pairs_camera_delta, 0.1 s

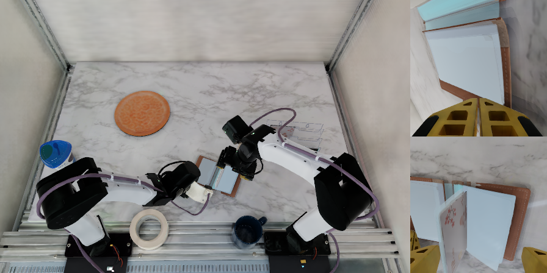R 90 114 954, -23 45 86, 91 40 3, 66. L -39 134 995, 35 -12 93, -43 86 27, 0. Camera 944, 1 -51 -86

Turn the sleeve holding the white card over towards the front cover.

R: position x=+24 y=+10 z=-3 rotation rx=-1.5 ry=+4.6 rz=-1.1 grip=+7 | L: position x=-2 y=+9 z=+10 rotation rx=-1.5 ry=-1.7 rz=+1.1 grip=+1
